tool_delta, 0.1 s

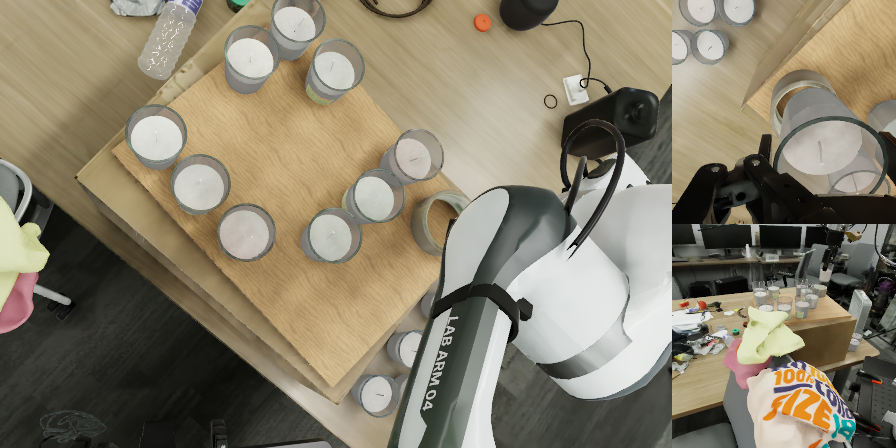R 370 691 83, 1 99 14, -100 1 1, 69. Camera 1114, 25 96 12, 97 -26 0

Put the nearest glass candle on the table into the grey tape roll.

R474498519499504501459
